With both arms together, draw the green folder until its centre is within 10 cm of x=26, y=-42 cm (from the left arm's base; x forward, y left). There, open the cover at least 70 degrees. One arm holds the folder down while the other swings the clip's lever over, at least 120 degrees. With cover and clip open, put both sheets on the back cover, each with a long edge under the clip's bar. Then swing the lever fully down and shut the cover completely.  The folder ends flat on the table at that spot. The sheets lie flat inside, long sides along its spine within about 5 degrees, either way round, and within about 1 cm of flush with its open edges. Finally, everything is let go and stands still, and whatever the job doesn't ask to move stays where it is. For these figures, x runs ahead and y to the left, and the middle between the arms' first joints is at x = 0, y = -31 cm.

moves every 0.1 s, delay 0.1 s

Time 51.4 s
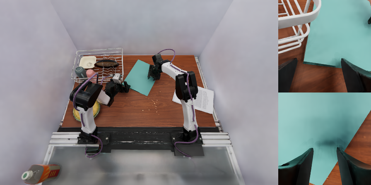C561 R526709400479590539596526492045 L473707384541531586591474466086

R500502547518503504500 L506496504
R500502547518503503500 L506496504
R500502547518503503500 L506496504
R500501547518503503500 L506496503
R500501547518503503500 L505496502
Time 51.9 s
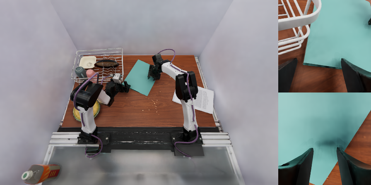C561 R526709400479590539596526492045 L473707384540531586591474467086

R500502547518503503500 L504496501
R500502547518503503500 L504496501
R500501547518503503500 L503496501
R500502547518503503500 L503496500
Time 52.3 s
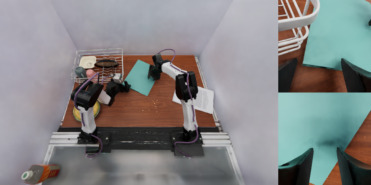C561 R526709400479590539596526492045 L474707385540531586591475467086

R500502547518503503500 L502496500
R500501547518503503500 L502496500
R500501547518503503500 L502496500
R500502547518503503500 L501496501
R500501547518503503500 L501496501
R500501547518503503500 L500497501
R500501547518503503500 L500497501
R500502547518503503500 L501497501
R500502547518503503500 L500497501
R500502547518503503500 L500497501
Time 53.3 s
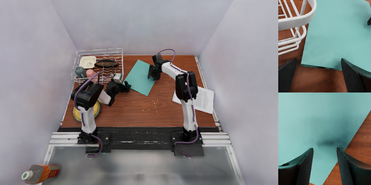C561 R526709400479590539596526492045 L474707384541531586591475466086

R500500500500500500500 L500500500500500500500
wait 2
R503500505
R503502505 L502500500
R503503505 L504499499500498500500
R503503505 L510501496499498501500
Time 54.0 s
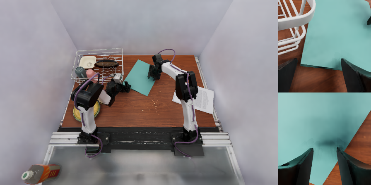C561 R526709400479589539596526492045 L475707384541531586590474466086

R503504504 L514503493498498502500
R503504505 L515505486495500503500
R503504505 L519508478491504504500
R504503505 L522508471488507504500
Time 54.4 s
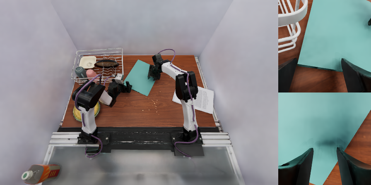C561 R527709400479590539596526492045 L476708384537532587592477469087

R505503506 L524509466486510504500
R506503508 L525508464486511504500
R507503509504500502500 L525508463486511504500
R509502511504500502500 L526507463487511504500
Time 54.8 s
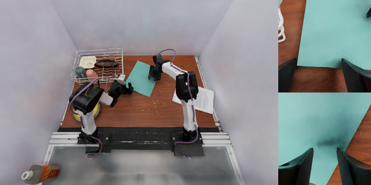C561 R528709398481591537597524491045 L480708378538540583592479468087

R510503511504500502500 L526507463487511504500
R510503513504500502500 L526506464487511504500
R510502514505500503500 L527506464487511504500
R511502515506500503500 L529503466489512504500
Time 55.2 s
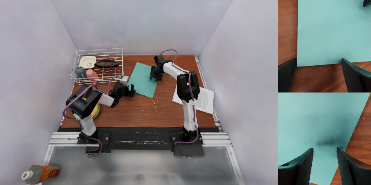C561 R531709397481592535597523491045 L484708372540549578592480465087

R511502516506501503500 L531500468490512503500
R509502517506501502500 L528496476493510500500
R508502518507501502500 L526492482496509497500
R506502519507501502500 L522492487497508495500
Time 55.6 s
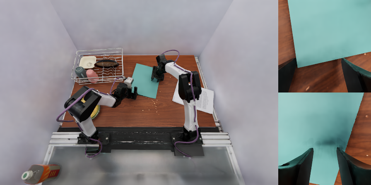C561 R534709396481592534597524490045 L489709366541556572591483462087

R505502519507501502500 L520492489498507495500
R504501520507501502500 L518492488498508495500
R504499520508501502500 L517493487497509496500
R502489526511501503500 L507490486496510496500
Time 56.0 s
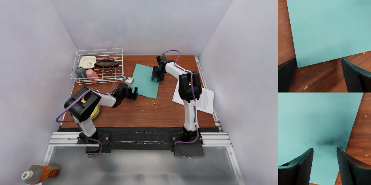C561 R534709396480592534597524491045 L489709366541556572591483461087

R500479531513501504500 L498488485495510496500
R497465540517501505500 L491482490496510497489
R494451548522501506500 L484478496498508498489
R492443550525501507500 L481477503502510502479
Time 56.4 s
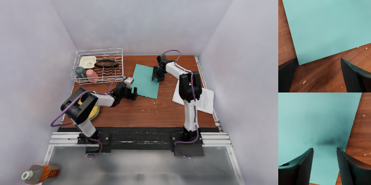C561 R535709396480592534597524491045 L489707363546559567588479457084

R491436554529502508500 L480478508505512505486
R494438538528501508500 L483485513509520512475
R497438524528501509500 L487490517513527517484
R501444497522499509500 L489494519515532520474
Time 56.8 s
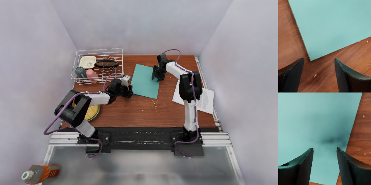C561 R535707395480591535596525491045 L484703365552560561583483447054

R502452480516497510500 L489502518514533521484
R504461481507494514500 L486510517511532522474
R506470485500492517500 L485513515510531523484
R509475502500494517500 L486510516510529521479
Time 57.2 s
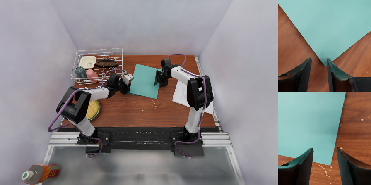C561 R538702378474592529595529493045 L481702371557563553565503424025

R516481510500496514500 L488506517510527519489
R512481522506499510500 L490503517508519513485
R506482531512500506500 L491501516506511508493
R501482537515500504500 L493500510503506504500
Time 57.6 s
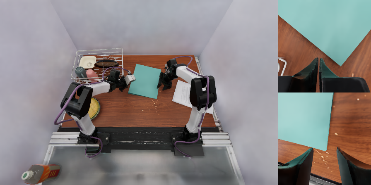C561 R543701371465592516592537489045 L479703376558568545546519413001

R498482539517500504500 L494500506502503502500
R498482539517500504500 L495499505
R498482540517500504500 L495500505
R498482540517500504500 L495499504
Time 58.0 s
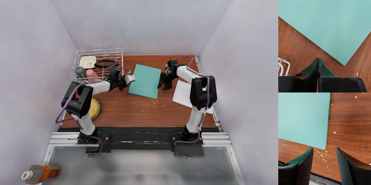C561 R543701371465592515592537489045 L479704377558568544543521412000

R498482540517500504500 L495500504
R497482539517500504500 L496499504
R497485536516500503500 L498499503
R498489528512501502500
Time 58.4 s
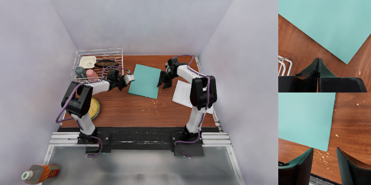C561 R543699375463591520592539492045 L477704378558568545542521412000

R498494519509501501500
R498496513506500501500
R499499508504500501500
R500500503
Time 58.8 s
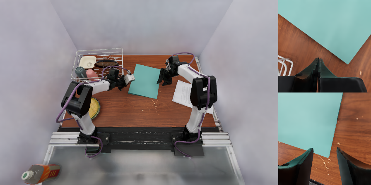C561 R542697380461588527591541494045 L477703378558568544542522412000

hold
hold
R501501497
R501501497
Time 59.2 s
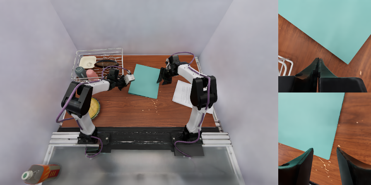C561 R542697382461587529591542496045 L477703378558568544542522412000

R500501497
R500501497
R500501497
R500501497
R500501497
R499506500500504500500 L504500507505503499500
R497510504501508500500 L508500515510506497500
R495519500500511500500 L509508517512508497500
R495525498500513500500 L507513518512508497500
R495527496499511499500 L503513511508505498500
R494524495500508499500 L499512504503503499500
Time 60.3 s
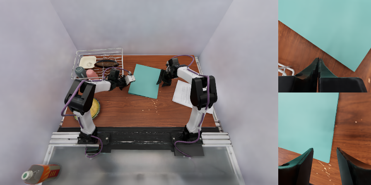C561 R542703380462588530590543488045 L479707382562565545537526411000

R495518499501505498500 L499506500
R497518500501503498500 L499504498
R498516501501502498500 L499503498
R499517500500502498500 L499503498
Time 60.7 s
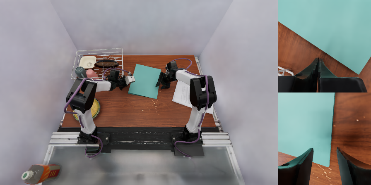C561 R541707378463588530589543486045 L479709382563564545536527411000

R499515497499502497500 L501503499502500500500
R499512497498502497500 L502503499
R499509498499502497500 L506503498501499500500
R499509498499502498500 L510504496
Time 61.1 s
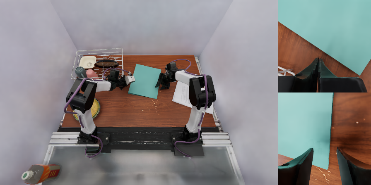C561 R541709378463588530589543486045 L479708383563563545536528411000

R500508498499502498500 L513505494
R500508498499502498500 L516505493
R500508498499502498500 L517504493
R500506499 L516503495
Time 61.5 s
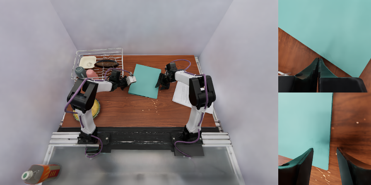C561 R541710378463588530589542485045 L482709382564563545535528411000

R500503500 L514503496
R500503499 L514503495
R498501499500500501500 L513503495500499500500
R497499499500499503500 L511502496
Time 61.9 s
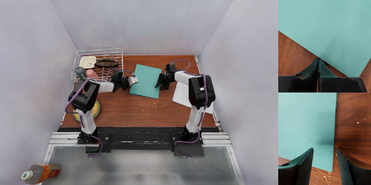C561 R540710378464588530589542484045 L485709381563563545536528411000

R495494499501498507500 L508502497
R495490499502498511500 L506501498
R496486499503498514500 L506501498
R497483499503499516500 L506501498
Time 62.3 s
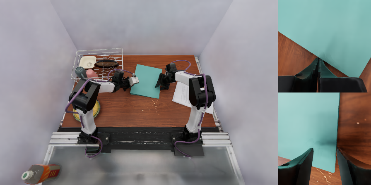C561 R540710378463588531589543484045 L486709381563563545535529411000

R500483499502499513500 L506501498
R502484498501500510500 L506501498
R501485498501499507500 L505501497
R500485498502499506500 L504501497
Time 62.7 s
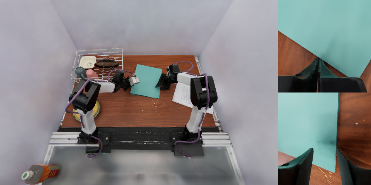C561 R541710378455583532584552483045 L486709381562564546537529412000

R499485498502499505500 L503501497
R498485499502499504500 L503501497
R494481501504498510500 L502501497
R491476504506497516500 L502501497
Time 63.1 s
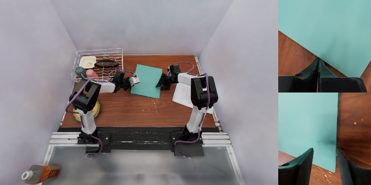C561 R541710378454583533583553483045 L487709381561563547537529412000

R490474504507496521500 L502501497
R489472505508496525500 L502501497
R491474504507497523500 L503501497
R494476502507498521500 L504501497
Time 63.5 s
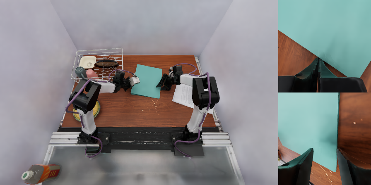C561 R542709378444576534576563483045 L487709381562563547537529412000

R495480501505498515500 L505501497
R496483500504498510500 L506501497
R495484501503497507500 L507501497
R494484501503497506500 L507501497
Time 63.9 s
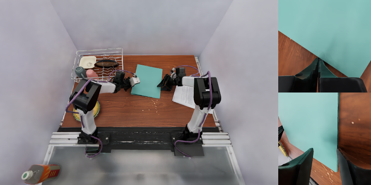C561 R543708378438570536569570483045 L488709381562563547537529412000

R494484501503497506500 L507501497
R493484501503497506500 L507501497
R493484501503497506500 L504500499
R493484501503497505500 L503499500
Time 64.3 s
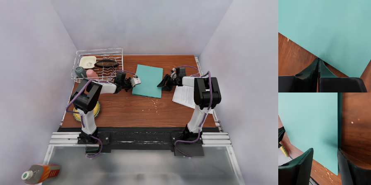C561 R543708378437569536568571483045 L489710380562563546537529412000

R494485501503497505500
R495486502503498504500
R497489502503499502500 L499499502
R499492503 L499499502
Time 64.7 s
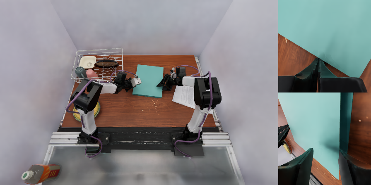C561 R541706377434566535566574485045 L490710380562563546536529411000

R500497503 L499498502
R501500503 L499498502
R501502502 L499498502
R501502502 L499498502
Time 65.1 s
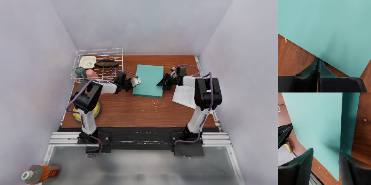C561 R541704377433565536565575486045 L490710380562563546536528411000

R501502502 L499498502
R501501502 L499498502
R501502502 L499498502
R501501502 L499498502
R501501502 L499499502
R501502502 L499499502
R501501502 L499499502
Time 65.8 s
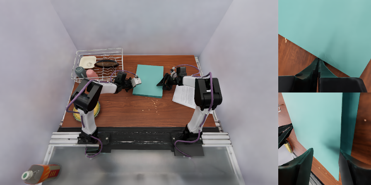C561 R541704377433565536565575486045 L490710380562564545536528411000

R505507497498500493500 L500499502
R509513492495500487500 L499499502
R510515489493499479500 L499499502
R510513487492497473500 L498500502
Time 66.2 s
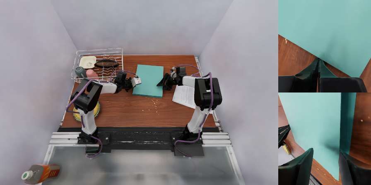C561 R541705377435567536567573485045 L490710380563563545536528411000

R506507490493496474500 L501500501500498500500
R503503492495496478500 L504499500500497500500
R496498495497497487500 L506499499500497500500
R490494497498497494500 L508498499500497500500
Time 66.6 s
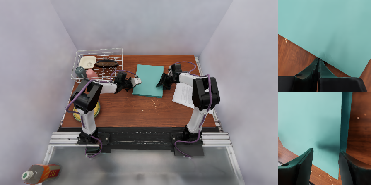C561 R541707377450581532581556485045 L490710380563563545536528411000

R489493497499497498500 L508498496500497500500
R489492497500496500500 L509498493499498499500
R489493493500496501500 L508497485498497498500
R490493489500496501500 L507497478496497497500
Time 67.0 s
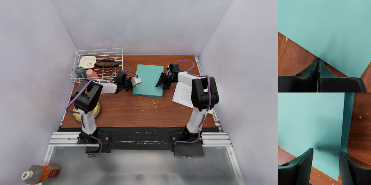C561 R541706377456584532585551486045 L490710380561564547540527412000

R489492481500495502500 L506498467494496496500
R489493473500494502500 L505497457491495495500
R489496463499493502500 L505497449489495494500
R490499458499493502500 L505495446489494493500
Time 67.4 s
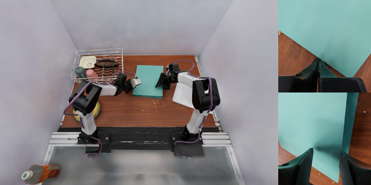C561 R540704374455583532586550488046 L489711374559565547546521414000

R489501454498493502500 L503495443488493493500
R489502450497493502500 L502495441488492493500
R489502447496493502500 L501496440487491493500
R490504445496493502500 L500497440487490494500
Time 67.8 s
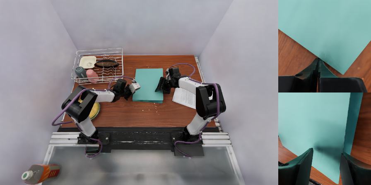C561 R538703363454583532586550493046 L489710359559568544553509415000

R491505443496493502500 L499497440487490494500
R491506442495493502500 L498497441487490494500
R492506442495493501500 L497497443487489494500
R492507443494493501500 L496497445488489495500
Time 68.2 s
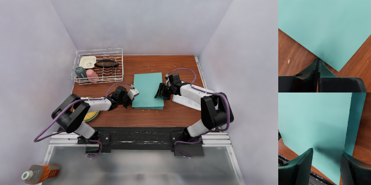C561 R536702349452582530586551497046 L488710341558571540559496420000

R494508443494493500500 L496498449489489495500
R495509444493494500500 L496499452490489496500
R496510446493495499500 L496499458492490496500
R498511448492495499500 L496499463493491496500
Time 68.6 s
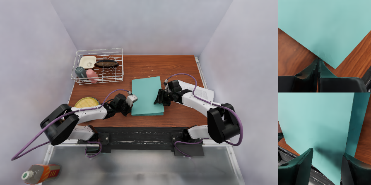C561 R534701337449581529585552503047 L488709326558573536565485425000

R499512452491495498500 L497499468495493497500
R501514455491495497500 L499498474497494496500
R503514460491495497500 L500497482499496497500
R504516463491495497500 L501497487501498497500
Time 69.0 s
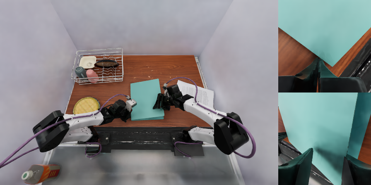C561 R532699328447580528584554506047 L487709315558574534567480429000

R506516469491496496500 L501497495502499497500
R506517473491496496500 L501497499503499497500
R506517475491496496500 L500498501503499497500
R506518476491496496500 L499499501503499497500
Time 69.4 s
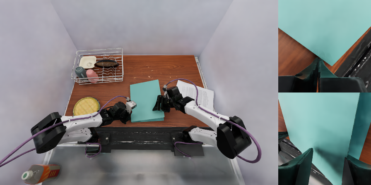C561 R531699325446579528584555507047 L487709313558575532567479429000

R508518476491496496500 L497499501503499497500
R509519477492495496500 L495500500503499498500
R511519479492495496500 L495500501503499498500
R513519481493495496500 L494501502503499498500
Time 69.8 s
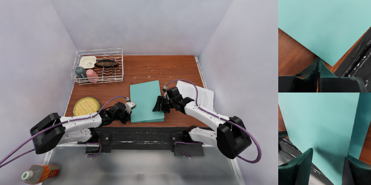C561 R531699324446580527583555506047 L487709312559574532567478429000

R514518483494496495500 L494501502503499498500
R516519484494496495500 L494502503503498499500
R515517485495497494500 L494502504503498499500
R514517486495497494500 L494503504503498500500
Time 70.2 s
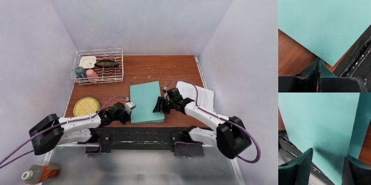C561 R532700323444579525583556506047 L487708312560573532566477428000

R513515487496497494500 L493503504503498500500
R513515488496497494500 L493504504503498500500
R513515488496497494500 L493503504502498501500
R513515488496497494500 L495503503
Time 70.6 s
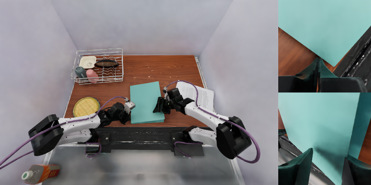C561 R532701322444579524582556506047 L487708312561572533566476429000

R513514489496497494500 L497501503
R511512491497498494500 L498501502
R509510493497498495500 L498501501
R508509495498499495500 L498501501
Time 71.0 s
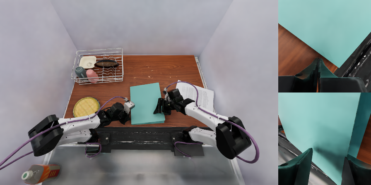C561 R533702321444580521582556506048 L486709312561572533567477429000

R507507496498499496500
R506506497499499496507
R505505498500500496500
R504504498500500497500
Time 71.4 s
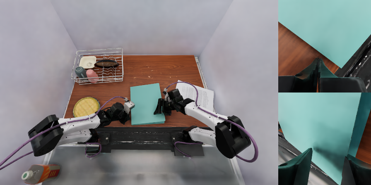C561 R534703320445581520583555506049 L486709313560572534567478429000

R504504499
R503503499
R503503500
R503503500
R503502501
R502502501
R502501501
R502501501
R502501501
R502501501
R502501502
R501501502
R501501501
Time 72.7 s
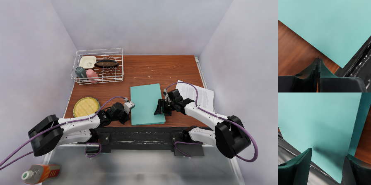C561 R534704319446582519584554506051 L486709313560573534567478429000

R501501502
R501501502
hold
L492502494499502502500
L483505488497504504500
R501497499500503500500 L473502485495506503500
R501494496499506500500 L468500482494508501500
R496480492496506503500 L472488493493506495500
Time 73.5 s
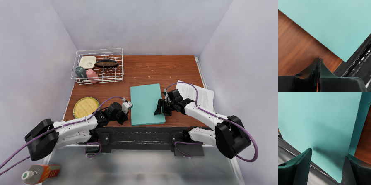C561 R535704319446582519584554507051 L481708312559573534567479429000

R491467490493506506500 L479479501493505489500
R480449494492506512508 L484468520491499483500
R467431500494506517500 L490457535491495479500
R451413506497507524514 L492445549490490476500
